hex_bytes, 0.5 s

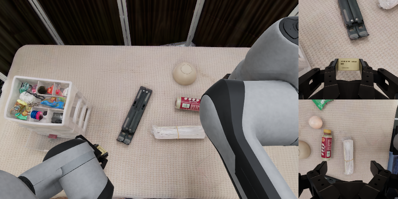R 203 532 179, 0 100 0, -1 0 -100, 85. L -199 761 94, 24 90 37, 79 4 -62, 40. Camera 839, -1 93 37, 100 1 0

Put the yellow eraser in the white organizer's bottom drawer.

80080080080080080000574E5DC7428F6828624FEC
